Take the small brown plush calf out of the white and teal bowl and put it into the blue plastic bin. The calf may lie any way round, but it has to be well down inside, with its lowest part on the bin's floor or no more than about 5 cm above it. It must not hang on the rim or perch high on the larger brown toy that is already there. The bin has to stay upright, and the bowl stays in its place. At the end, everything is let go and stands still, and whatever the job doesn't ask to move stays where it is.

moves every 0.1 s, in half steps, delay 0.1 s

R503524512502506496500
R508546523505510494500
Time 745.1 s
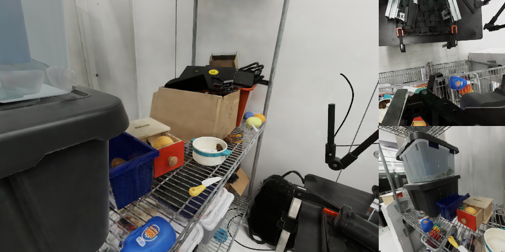C521 R539464325502594465440474425088e621400265

R509570539509516491500
R509584553511522489500
R509586557511524487500
R505584563513526487500
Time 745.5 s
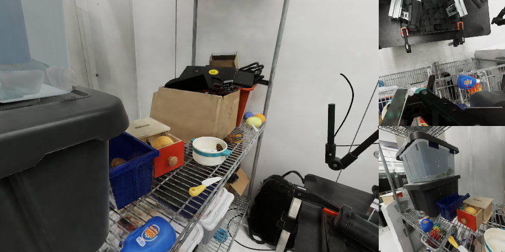C521 R539473329504595468434478428088e619400267

R502582564515526487500
R498580568515528487500
R496578570515528487500
R492576572515530487500
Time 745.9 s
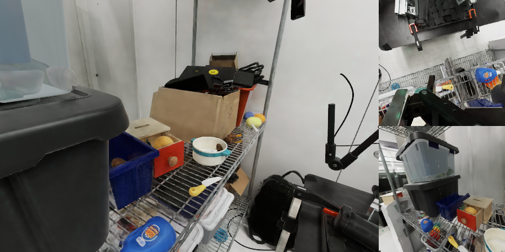C521 R539486338506596473424487436088e615401270

R492576574517530485500
R487574575517530485500
R485572575517530487500
R483570577517530487500
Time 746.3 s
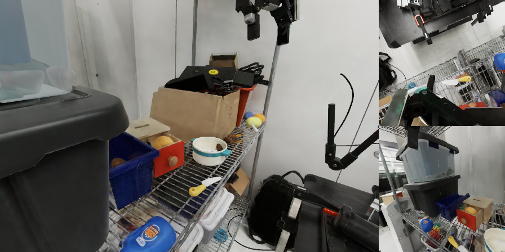C521 R537497347509597479416496447088e609402275

R489546559513522491500
R484544563515522491493
R482544571515526491493
R479552580517530489495
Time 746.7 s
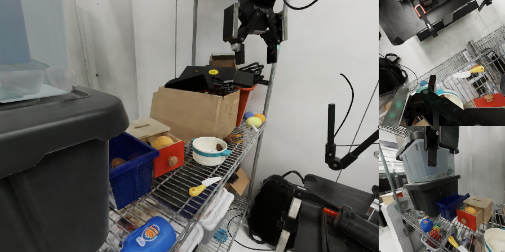C521 R535507354511598484410503457083e604404280

R482542565513522491500
R480546569513522491494
R478550572515524493494
R475556582517528491500
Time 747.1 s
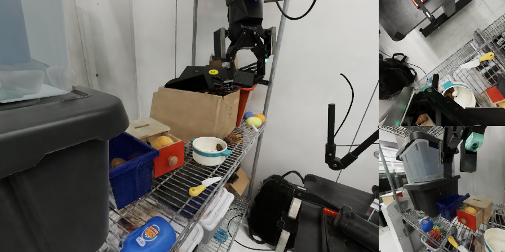C521 R533514362513598488406509468077e598407285

R474564586517530491494
R472568586517532491494
R470570588517532491500
R476548568513522493500
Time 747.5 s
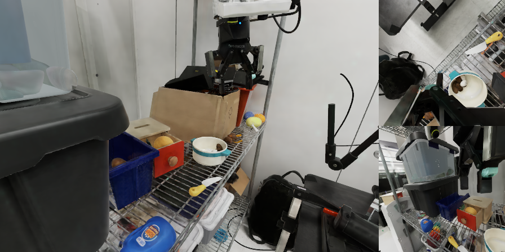C521 R530524371515599493402513483068e591411291

R476548566510520495495
R474550568510522497495
R471558576510526497500
R477544560508520499500
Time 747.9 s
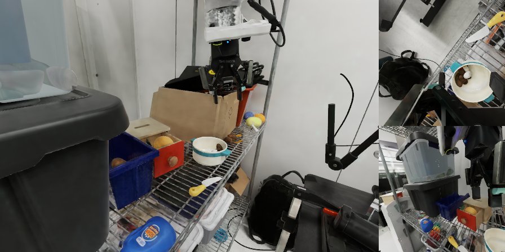C521 R527532379516599495401516494063e585417297

R475552560506520499500
R473558562506524501500
R470568568506526501500
R472580570504526500500
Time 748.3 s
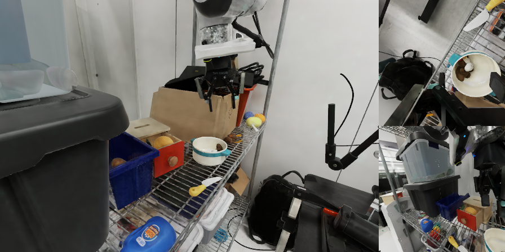C521 R525540386518598497402518505063e580424302

R472588568504524500500
R474586564504522502500
R477564552504518502500
R482554543502512502500
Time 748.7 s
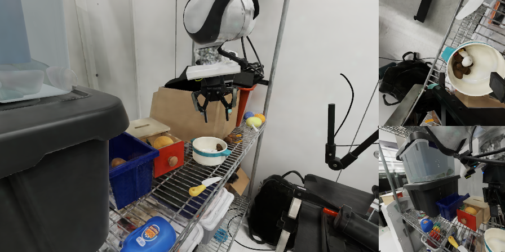C521 R523553393518598496403518515063e574433308

R487544533502508502500
R490538527502506504500
R492534523
R492530521
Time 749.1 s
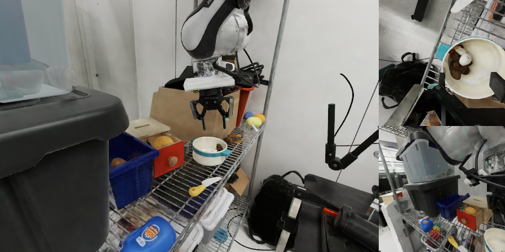C521 R522560396518598496403519518063e572439311

R492524519
R492520517
R490520517
R493518515
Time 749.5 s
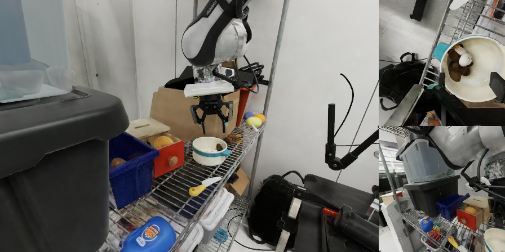C521 R523564397518598496403518518063e571442313

R493518515
R493514515
R491508515
R491504513
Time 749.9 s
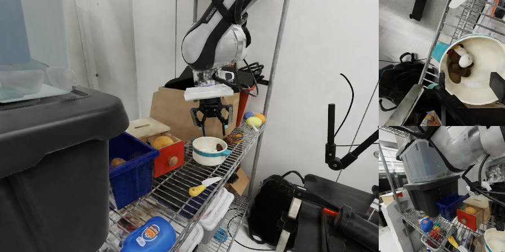C521 R523566397518598496403519519063e571443313

R491500513
R491500511
R491500511
R493500509
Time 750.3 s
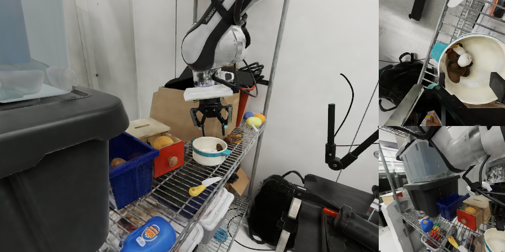C521 R523567398518598496403518519063e571444314

R495502508
R498502504
hold
hold
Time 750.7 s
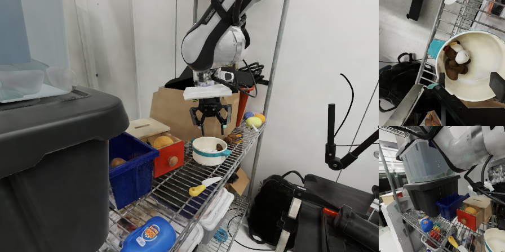C521 R522567399517599496404517520063e571445314

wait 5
R500518500
R500536500500504500500
R504560498
R508572501500506498500
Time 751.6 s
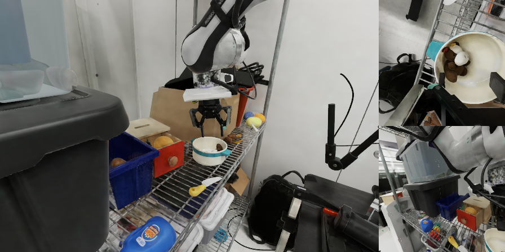C521 R522569399516599496403517520063e570446315

R508564501500506498500
R508556503
R504544502
R504536502
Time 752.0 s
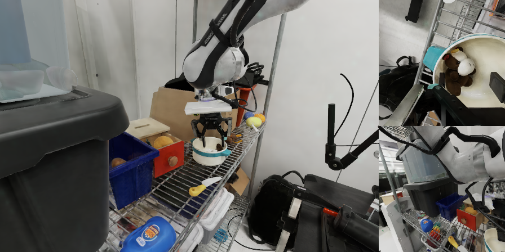C521 R524579398517598495404517521063e569451316

R502530502
R502526502
R502522502
R502518502
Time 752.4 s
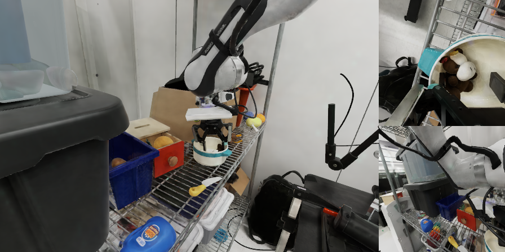C521 R524583398517598495404517521063e569453317

R502518502
R502520500
R502518500
R502514500
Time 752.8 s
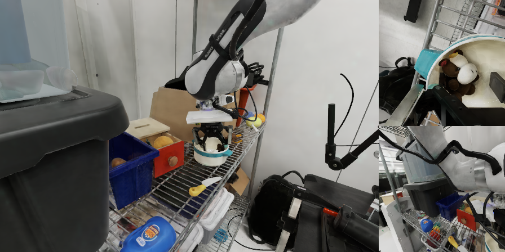C521 R525585398517599495404517522063e568454318

R500508502
R500506500
R500506500
R500506500
R500504500
R500504500
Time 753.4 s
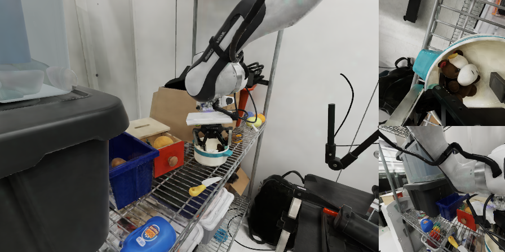C521 R525586398516599495404517522063e568455318

R500504500
hold
hold
hold
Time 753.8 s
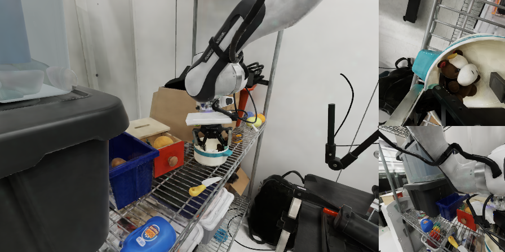C521 R525586398516599495404517523063e568455318

hold
R500502500500500500460
R500502500500500500460
R500502500500500500460
R498496502502500500460
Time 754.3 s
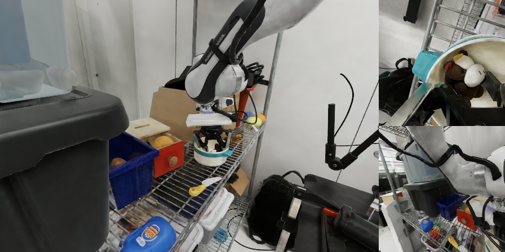C521 R525588398517598495404517523045e568456318

R498490502502500500460
R500500500500500500460
R500500500500500500460
hold
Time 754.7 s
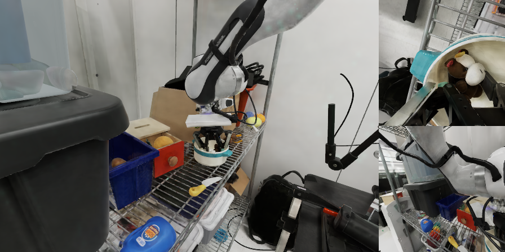C521 R525588399516599496404517523042e568456318

hold
R496476500
R490450501
R480412500496482500490
R474380496492464499490
R471362487488442499490
R471358483486428499490
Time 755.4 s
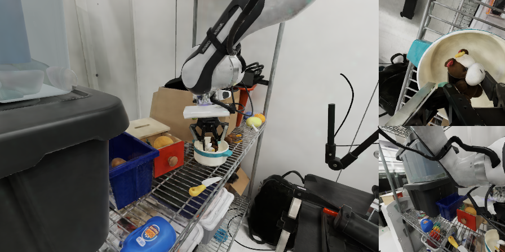C521 R520579401515599497402515515041e569453317

R470370477484422503490
R470384473484418505490
R468402471483418511490
R466412471483418513490
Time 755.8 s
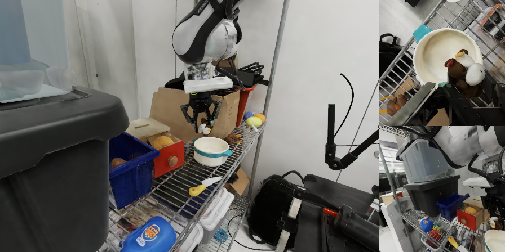C521 R512561399512599497403511478041e571446315

R463422469484418517490
R457426466486418517490
R451434462488418519490
R447440459490418519490
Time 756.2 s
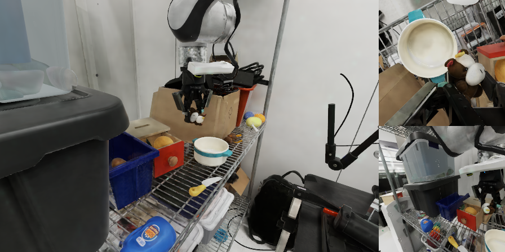C521 R502551395503600494419499442041e574442315

R446450457492418521490
R444456455494418524490
R440462455496418526490
R436468456498420528490
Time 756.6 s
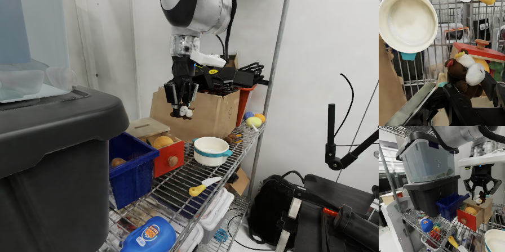C521 R492545390495599490448489415041e575440315

R429474460501420530490
R427480460503420532490
R423488461507422535490
R419496461509422535490
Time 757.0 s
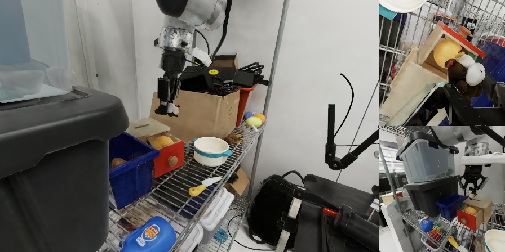C521 R480541383484598487486484402041e576440316

R417504461511424535490
R415510460513424535490
R411514462515424537490
R407516462517424538490
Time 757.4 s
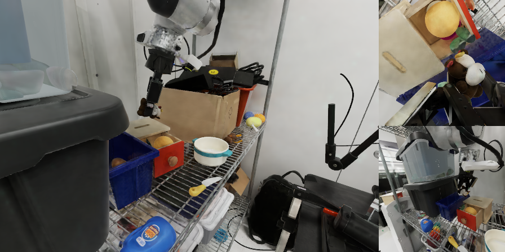C521 R468541377473595484525491404041e576443317

R403520463519426538490
R401524465521430538490
R408524470521438532490
R420526477520448528490
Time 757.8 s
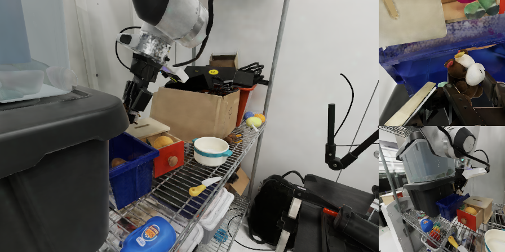C521 R454544370462591480557505418041e574449319

R447518489517464518490
R468510499511476511490
R482504502510486505490
R488500503508490503490
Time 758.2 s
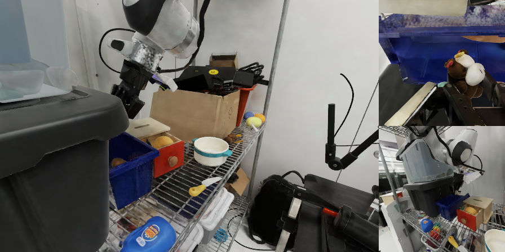C521 R447547368457588478567515428041e572454321

R492500499508490501490
R492500495508490501490
R492502495506494501490
R494502495
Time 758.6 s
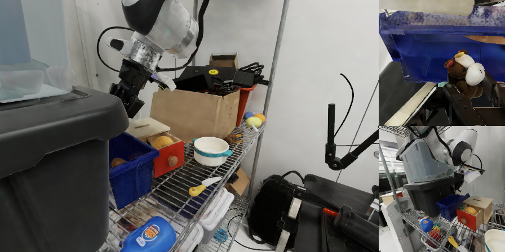C521 R446546368457588479569517430041e571455321

hold
hold
R502502504
R504502504
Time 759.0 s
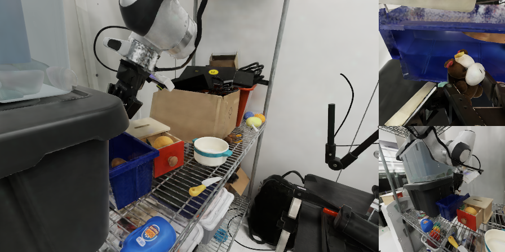C521 R445547368457588479570518431041e571455320

R504500502
R504500502
hold
hold
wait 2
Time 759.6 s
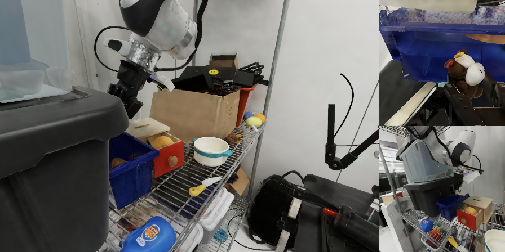C521 R446547368457588480570518431041e570456320

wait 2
R494520497
R486542495498498500490
R475568492
R465588491500496498490
R462580493
R458580494
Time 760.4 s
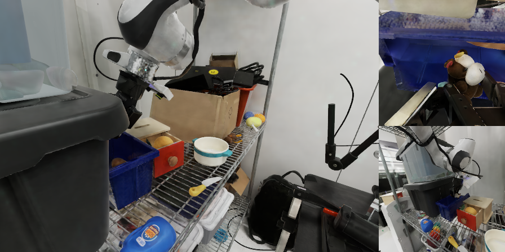C521 R444555367458588478571517431041e568461320

R458574498
R464560503
R468556503
R474550504
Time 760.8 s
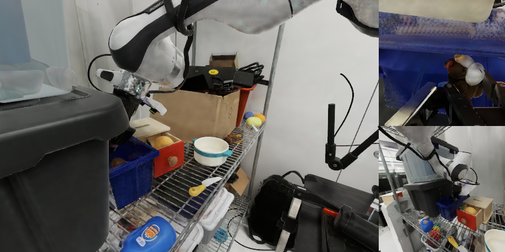C521 R440566365459588479571517432041e563471318

R478542502
R484530501
R486524501
R490522499
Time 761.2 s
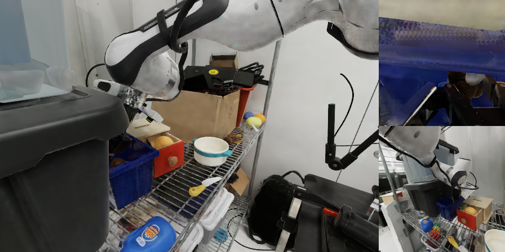C521 R437571365458588479571518431041e561479317

R490520499
R492522497
R492522497
R492522497
